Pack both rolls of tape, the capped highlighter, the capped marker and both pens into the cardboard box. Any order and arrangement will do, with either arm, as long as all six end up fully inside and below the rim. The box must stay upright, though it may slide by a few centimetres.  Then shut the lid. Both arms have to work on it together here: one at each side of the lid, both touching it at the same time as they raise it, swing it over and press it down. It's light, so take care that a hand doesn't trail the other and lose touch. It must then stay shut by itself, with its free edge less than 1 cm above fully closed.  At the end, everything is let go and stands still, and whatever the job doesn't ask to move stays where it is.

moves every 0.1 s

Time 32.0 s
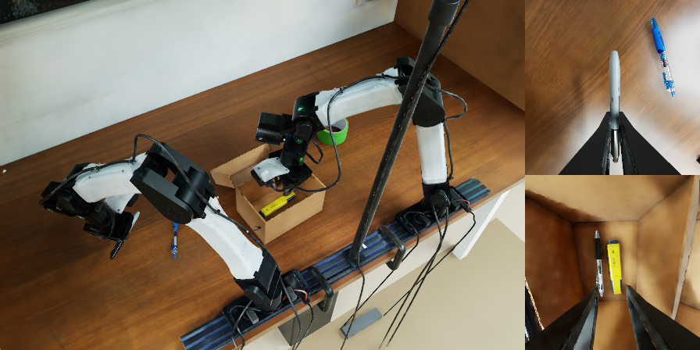C551 R518746437481598488447500584036 L422753405515596525597491476010

R491453504502507508500 L523469502502505505490
R496457509503507508500 L524470501502505505490
R505462514502508506500 L530473501501505504490
R510461518502509506500 L538471502501507503490
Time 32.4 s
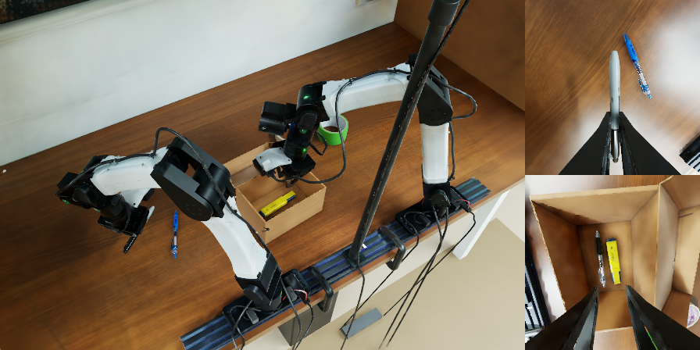C551 R520739438480597489452499587036 L432747405515596525596492472010

R504464517503507507500 L526473502501505504490
R507468518503507506500 L527475501501505504490
R510473520502507504500 L532477501501505503490
R514473525502509504500 L540475502501505502490
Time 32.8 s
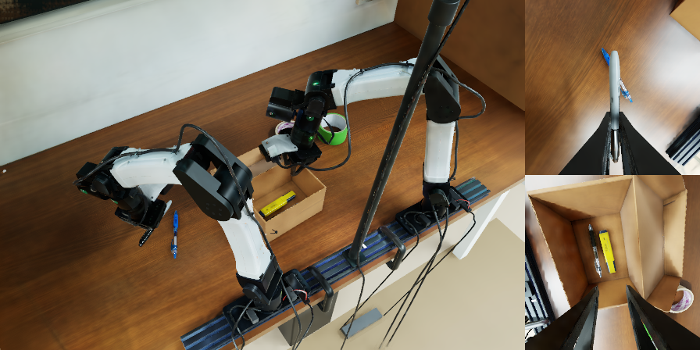C551 R523735443478597491457499590036 L441743406516596524594493467010

R509475518502507505500 L526478501501504503490
R509478518502506504500 L526480502501503503490
R511481521502507503500 L532482503501503502490
R513482526502508503500 L539480504501504501490
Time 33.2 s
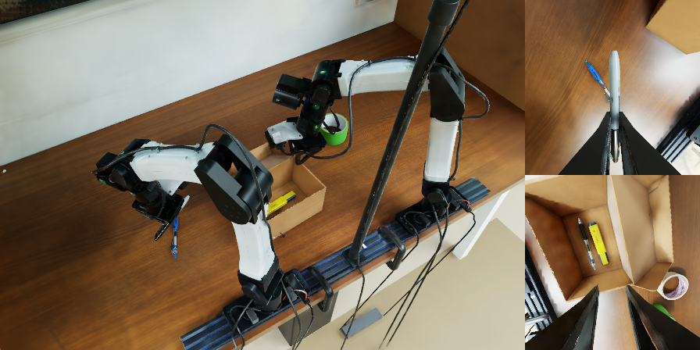C551 R527731451477597493466498594036 L453738408517596523592493460010

R512481528502508503500 L539478505501504502490
R511482528502508503500 L540481506501504502490
R508484525502507503500 L536484506501503501490
R505484526502506504500 L536486507501502501490
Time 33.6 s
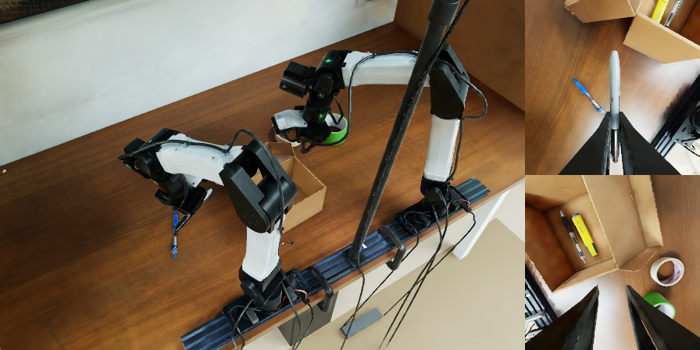C551 R531731459477597495476499597036 L465735410518596522589494454010

R503485528502507503500 L538487508501502501490
R500485524502505504500 L533488506501502501490
R497491525502506503500 L533489507501502500490
R496499526501507502500 L536491509500502500490
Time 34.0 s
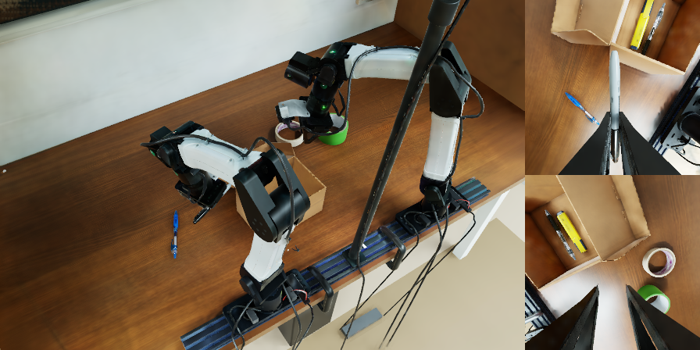C551 R533730466477597497483498599036 L475733413519596521586494449010

R494499522501506502500 L530492507
R493502522501507502500 L529492507500501500490
R491502524501508503500 L532494509500502500490
R490506527501511503500 L536495511500504500490
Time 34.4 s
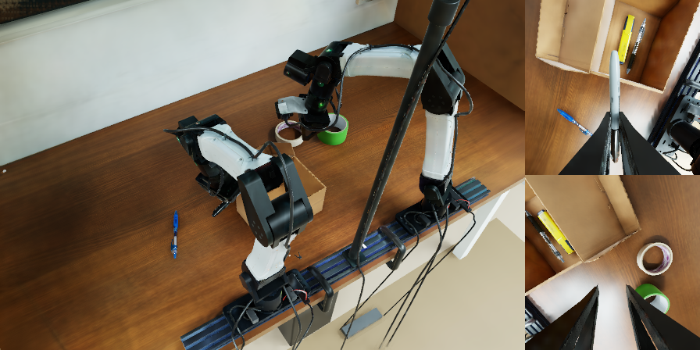C551 R533734474477597499491499600036 L488733418522596517581491443010

R491508526501512502500 L535495511501503501490
R491508523501513502500 L531495512502503501490
R491508523501514502500 L529495513502503501490
R491507522501514502500 L525496512501503501490
